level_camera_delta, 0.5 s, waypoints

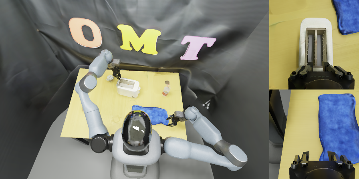R 281 1282 366, -44 90 2, 5 0 100, 50. L -144 1167 762, 28 96 -8, -27 -1 -96, 25. Camera 1404, 0 88 48, 100 0 0

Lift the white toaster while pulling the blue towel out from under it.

R500500500500502500499 L501498501500500498501
